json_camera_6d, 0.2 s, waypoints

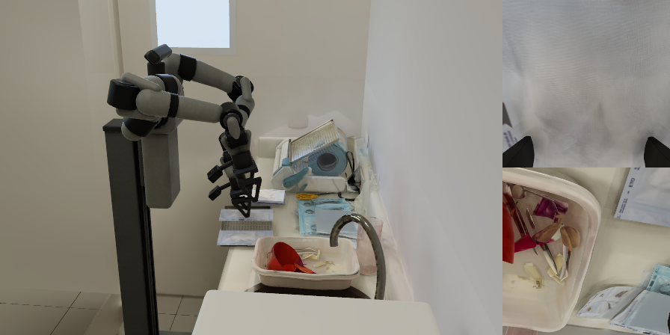R 2 73 1568, 26 89 38, -16 -35 92, 89. L -16 148 1819, 26 91 32, 2 -34 94, 56. Camera 829, 0 -94 -34
{"right": {"position": [0.002, 0.073, 1.568], "rotation": [-0.953, 0.298, -0.056, -0.162, -0.345, 0.924], "gripper": 0.089}, "left": {"position": [-0.016, 0.148, 1.819], "rotation": [-0.966, 0.235, 0.109, 0.024, -0.337, 0.941], "gripper": 0.056}}

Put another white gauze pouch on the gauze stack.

{"right": {"position": [0.002, 0.073, 1.568], "rotation": [-0.953, 0.298, -0.056, -0.162, -0.346, 0.924], "gripper": 0.089}, "left": {"position": [-0.014, 0.143, 1.828], "rotation": [-0.966, 0.236, 0.104, 0.018, -0.340, 0.940], "gripper": 0.052}}
